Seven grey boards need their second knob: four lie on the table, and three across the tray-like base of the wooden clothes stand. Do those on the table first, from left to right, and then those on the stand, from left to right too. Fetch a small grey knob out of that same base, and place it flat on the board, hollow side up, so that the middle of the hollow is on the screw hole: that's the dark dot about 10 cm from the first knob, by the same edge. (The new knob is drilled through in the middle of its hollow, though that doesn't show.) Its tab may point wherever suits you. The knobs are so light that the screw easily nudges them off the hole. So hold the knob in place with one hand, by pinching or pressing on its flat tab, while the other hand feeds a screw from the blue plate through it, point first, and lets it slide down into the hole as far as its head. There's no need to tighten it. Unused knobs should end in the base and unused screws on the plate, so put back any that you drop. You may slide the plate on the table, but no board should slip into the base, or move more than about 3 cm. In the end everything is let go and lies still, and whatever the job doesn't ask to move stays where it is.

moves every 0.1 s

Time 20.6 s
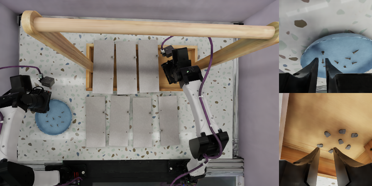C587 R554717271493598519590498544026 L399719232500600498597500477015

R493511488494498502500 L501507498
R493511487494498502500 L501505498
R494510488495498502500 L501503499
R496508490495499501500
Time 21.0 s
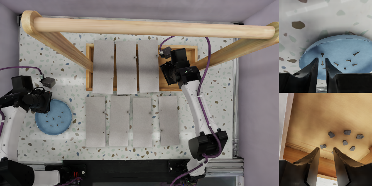C587 R553719269491598516589501545026 L399720232500600498597500477015

R499504493497500501500
hold
R501498499
R501498500
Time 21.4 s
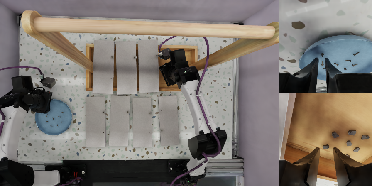C587 R552720268490598515589502546026 L399721232500600498597500477015

R501498500
R501498500
R501498500
R500498501
R500498501
R500498501
R500498501
R500499501 L501500501
R500500500 L503501503
R500502499 L503503504
R500505499 L503505506
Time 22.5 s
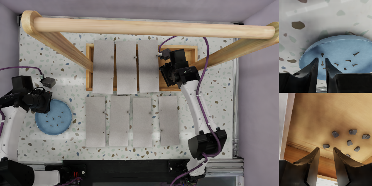C587 R552720268490599513589503546026 L399721232500600498597499477015

R500506499 L502506506
R500505501 L503506506
R500504503 L502505506
R500504504 L502504507
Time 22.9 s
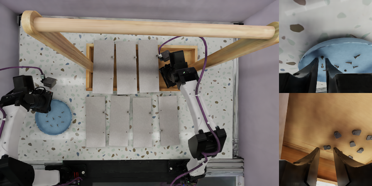C587 R552723266491599512589503546026 L399722232500600497597499477015

R499503504 L502506506
R499504505 L503508505
R499504504 L503508504
R500504504 L503507503
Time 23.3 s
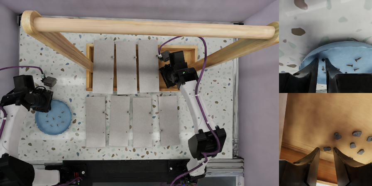C587 R552723266490599512589503546026 L399723232500600498597499477015

R500504504 L503505502
R499504504 L503504502
R499504504 L503504502
R499504504 L503504502
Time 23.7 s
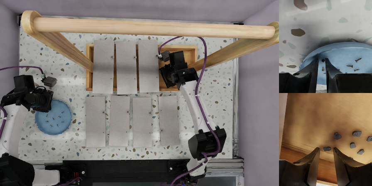C587 R552723266490599513589503546026 L399724233500600498597500477015

R500504504 L503504502
R500504504 L503504502
R499504504 L503504502
R499504504 L503504502
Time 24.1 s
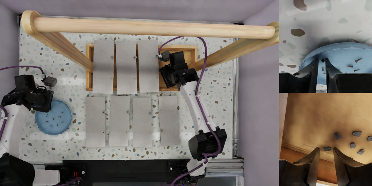C587 R552723266490599513589503546026 L399724233499600498597500477015

R499504504 L502503502
R500504504 L502503502
R500503504 L502503502
R500503504 L502503502
R499504504 L502503502
R499504504 L502503502
R499503504 L502503502
R499501504 L502503502
R499498504 L502503502
R499495504 L502503502
R499493505 L502503502
R498493505 L502503502
R498493506 L502503502
R498493506 L502503502
R498493506 L502503502
R498493506 L502503502
R498493506 L502503502
R498493505 L502503502
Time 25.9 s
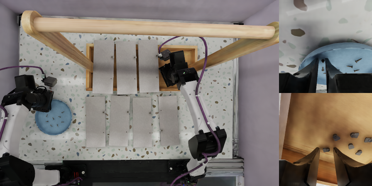C587 R552722268490598516589502546026 L399724233499600497597501477015

R499496501 L502503502
R500499496 L502503502
R501501494497500499500 L502503502
R501502494497500499500 L502503502
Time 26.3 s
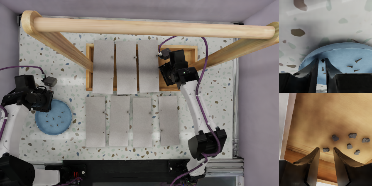C587 R552721269490598516589502545026 L399724233499600497597501477015

R501501496 L502503502
R501500498 L502503502
L502503502
R500498501 L502503502
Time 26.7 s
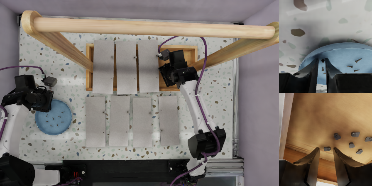C587 R552722268490599514589503545026 L399724233499600497597501477015

R500498502 L502503502
R500498502 L502503502
R500498502 L502503502
L502503502
L502503502
L502503502
R500500500 L502503501
R500501500 L502503502
R500503500 L502503502
R500505500 L502503502
R500505501 L502503502
R500506500 L502503502
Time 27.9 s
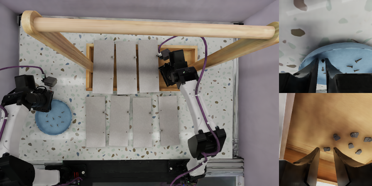C587 R552722268490598514589502545026 L399724233499600497597501477015

R500506499 L502503502
R500506499 L502503502
R501506498 L502503502
R501506498 L502503502
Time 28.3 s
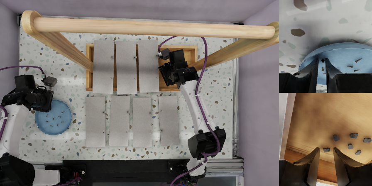C587 R551722269490598515589502545026 L399724233499600497597501477015

R501506498 L502503502
R501506497 L502503502
R501505496 L502503502
R501504497 L502503502
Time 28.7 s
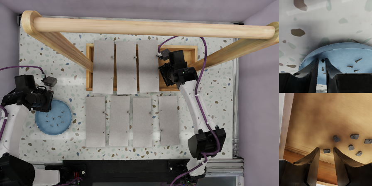C587 R552723268490598515589502545026 L399724233499600497597501477015

R501502498 L502503502
L502503502
L502503502
L502503502
L502503502
L502501502
L502499502
L502497502
L503494502
L503495503
L503495503
L503495503
L503495503
L503495503
L503495503
L503495503
L503495503
L503495503
L503495503
L503495503
L503495503
L503495503
L503495503
L503495503
L503495503
L503496503
L503498503
L503500503
L503501503
L503501503
L503501503
L503501503
L503501503
L503501503
L503501503
L503501503
L503501503
L503501503
L503501503
L503501503
L503501503
L503501503
L503501503
L501501502
L499501501
R500500500500500500483 L500501501500500499485
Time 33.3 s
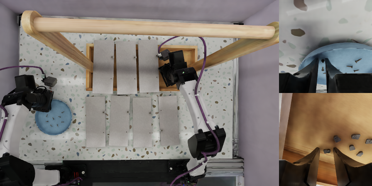C587 R552723268490598514589502545024 L399724232499600497597500477011

R500500500500500500483 L500501501500500499485
R500500500500500500487 L498501502501500500492
L495500502
L495500502
L496501502
R500500500500500500505 L496500502
L497500502
L497500502
L497501502
L498501502
L498501502
L498500502
L498500502
L498500502
L498500502
L498500502
L498500502
L498500502
L498500502
L498500502
L498500502
R500499500 L498500502
R500496500 L498499502
R500493500 L498498502
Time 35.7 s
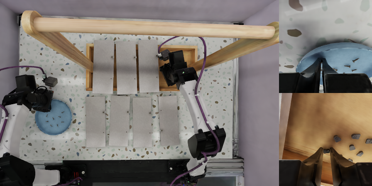C587 R552723268490599514589502545013 L400724232500600497597499477005

R500483499 L498496502
R500473500 L498493502
R500458500 L498487501
R499444503503500501500 L498482501
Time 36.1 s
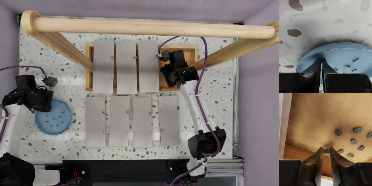C587 R552720266491599511589503545013 L400724232500600497597499477005

R500436502504500501500 L499474499
R500433499504500501500 L499466498501501500496
R499439495503499501500 L501458496502503498496
R497443492503497501500 L503450494504504497496
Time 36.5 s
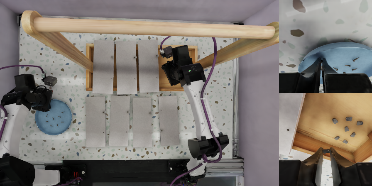C587 R552707267490599512589503545013 L400722233500600498597499476005

R491454491503494501500 L507446487505505494496
R485462490504490501500 L510443483506506492496
R474469489504483501500 L513446480507508489496
R467473489505478501500 L516453475507510487496
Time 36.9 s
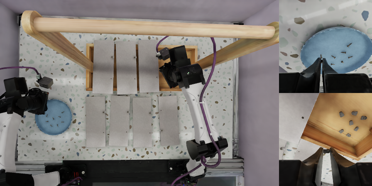C587 R548702264491599509585503553013 L401712233506600507596496472005

R459474488506473501500 L521462470507512485496
R455475488507470502500 L525470466507513483496
R452475485507467503500 L527474467508515482496
R452476484507466503500 L528476470510515481496
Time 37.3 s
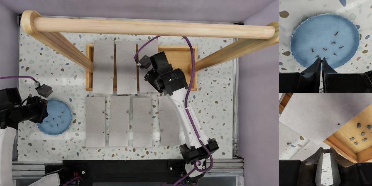C587 R534701259490599507566502575013 L405707226520597513591487461005

R452478481506465504500 L529477472512516481496
R452481479505465504500 L531478473514516481496
R453484476504465504500 L532479476516515482496
R454486473503465503500 L532480479517515482496
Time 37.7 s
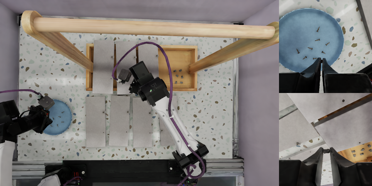C587 R519700253487599504538501593013 L411706219536591520583478449005

R455487471502465503500 L532481481519515482496
R455489469502465503500 L532482483519515482496
R456491467501465504500 L532483483520514482496
R457492466501465504500 L533483484521514482496
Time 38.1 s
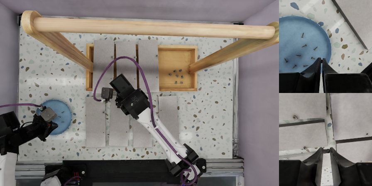C587 R505700245486599501505500600013 L417706214551581528573476436005

R459495463500465504500 L533484485522513482496
R460496461500465503500 L533483485522512482496
R461498459499465503500 L533483487523511482496
R461498458499465504500 L533483487523510482496
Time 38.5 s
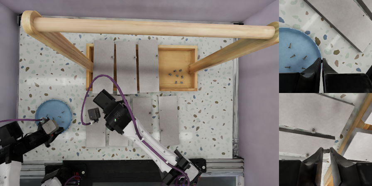C587 R492701234486599496472500596013 L424706209564568536564478426005

R463500456498464503500 L532482488524509482496
R465503454497464502500 L531482488524508482496
R467505453497465502500 L530481489525506482496
R468508451496465502500 L530482490525505482496
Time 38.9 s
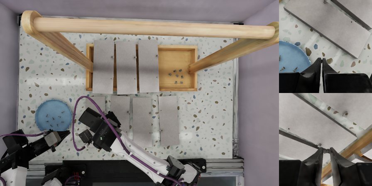C587 R480702221488599492441499581013 L431707205575551543557485419005

R471512451496466501500 L528482491523504483496
R474516452495467500500 L526483493522503484496
R479518457495471499500 L522485494520502485496
R482520462494475499500 L520487495518501486496
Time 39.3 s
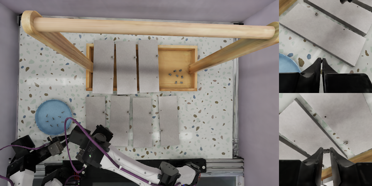C587 R472705207491599487419500559013 L437708202580535549554493416005

R488520471495481499500 L518488497516501488496
R491521477495485499500 L517490498514501489496
R494522485496490499500 L513490499511500491496
R494523491496494500500 L511491500508500491496
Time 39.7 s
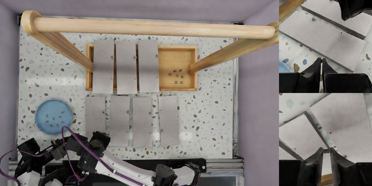C587 R469709201495599484412503547013 L440711201582525552554500416005

R495522495497496501500 L509491501505500492496
R495521496497498502500 L509492500503501493496
R494517497497498502500 L508491500502501493496
R493513497497498502500 L508490499501502493496
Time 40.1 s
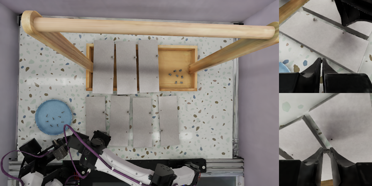C587 R469715201496599484411504546013 L440712202581523554555502416005

R493508497497498502500 L508488498500502493496
R495506496497498502500 L508488497500502493496
R496505496497499502500 L508488496499502493496
R496504496497499502500 L508488496499502493496
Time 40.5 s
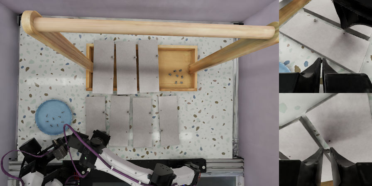C587 R469716201495599484411503546013 L441712202582522554554503416005

R497503495497499501500 L507489496499501494496
R497502496497499501500 L506491497499501495496
R498502497 L503494498499500497496
R499502498 L502498498498500498496
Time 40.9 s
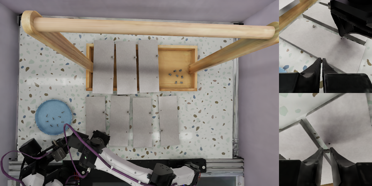C587 R468717200495598482411504545013 L442709202583518553554501416005

L501501498
hold
hold
hold
